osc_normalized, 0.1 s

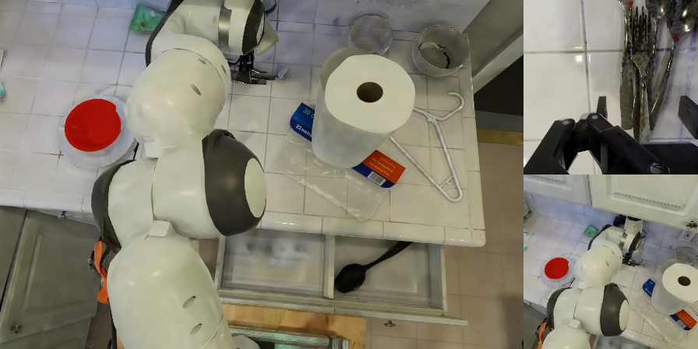R 743 53 41, -3 -1 -100, 100 -1 -3, 70. Camera 227 -34 860, 26 3 -97, 10 -100 0

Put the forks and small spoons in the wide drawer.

[0.000, 0.000, -0.018, 0.000, 0.000, 0.000, -0.60]
